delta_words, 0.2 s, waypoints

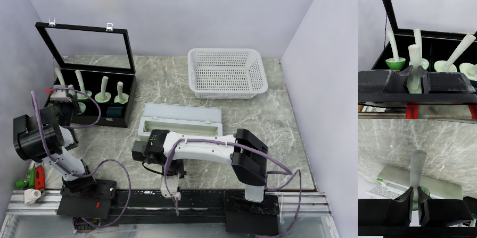R 21 825 308, 28 95 11, -96 29 -1, 9. L -418 817 572, -6 6 100, 100 -1 6, 10. Camera 939, 2 87 50, 100 -2 0

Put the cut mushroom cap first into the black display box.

R right 2 down 18 near 1 ccw 1 tipright 2 close 7 L right 1 down 1 near 4 tipaway 2 close 10
